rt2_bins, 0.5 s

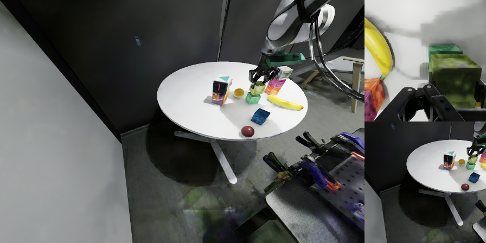R 577 -94 104, -1 0 -100, 43 91 0, 49. Camera 222 510 455, 65 -25 -71, -43 -90 -8

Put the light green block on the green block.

0 128 128 121 128 128 129 231
